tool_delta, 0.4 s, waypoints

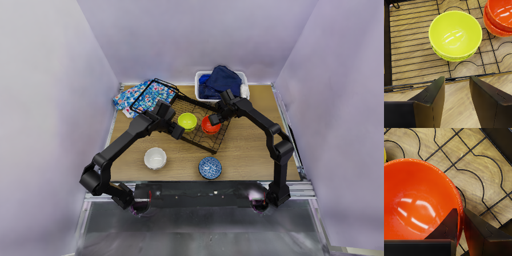R 163 847 546, -29 92 26, 88 14 45, 4. L -96 744 448, 33 81 48, 82 0 -57, 23. Camera 957, 0 87 50, 100 -1 0

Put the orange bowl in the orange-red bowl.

R499501502500500500520 L500500500500500500501
